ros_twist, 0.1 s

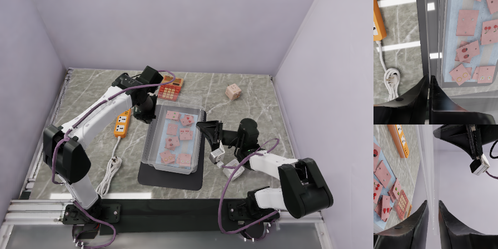R 269 -90 197, 16 98 -7, 5 6 100, 13. L 305 102 196, 36 -10 -93, -16 -99 4, 3. Camera -185 21 933, 53 -7 -84, -4 -100 7

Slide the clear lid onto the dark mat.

right_twist: {linear: {x: 0.000, y: -0.001, z: -0.004}, angular: {x: 0.00, y: 0.00, z: 0.00}}
right_gripper: {position: 0.000}
left_twist: {linear: {x: -0.001, y: 0.001, z: 0.004}, angular: {x: 0.00, y: 0.00, z: 0.00}}
left_gripper: {position: 0.000}
